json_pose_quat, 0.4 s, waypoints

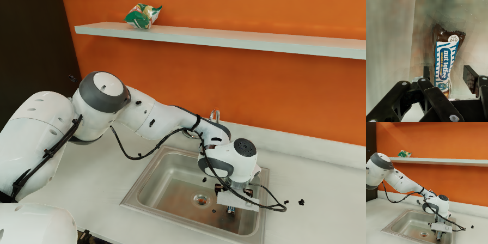R 575 -296 23, 22 6 -97, -15 99 3, 50. Camera -86 -334 786, 80 29 -53, 34 -94 0
{"arm": {"position": [0.575, -0.296, 0.023], "rotation": [0.111, -0.075, 0.991, 0.022], "gripper": 0.050}}

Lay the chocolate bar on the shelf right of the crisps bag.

{"arm": {"position": [0.577, -0.302, 0.018], "rotation": [0.111, -0.068, 0.991, 0.007]}}
